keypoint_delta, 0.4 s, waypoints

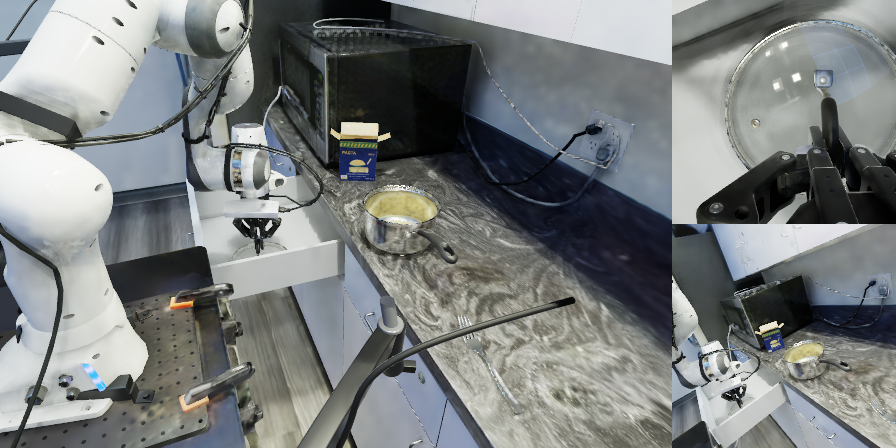R -214 697 973, -1 100 -2, -100 -1 3, 13. Camera 582, 0 54 84, 100 0 0

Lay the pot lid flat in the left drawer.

R496498500487499503512500502
